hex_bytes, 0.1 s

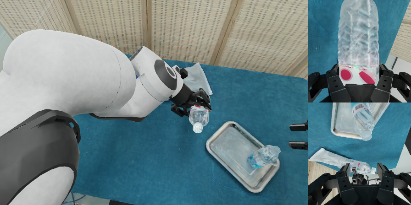R 412 541 206, -69 68 24, -43 -13 -89, 52. L 173 649 340, 70 69 -21, 72 -69 11, 60. Camera 796, 0 86 51, 100 0 0

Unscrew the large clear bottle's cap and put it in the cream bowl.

7817FE7F58208C685163677E8958D17657725F5C1D
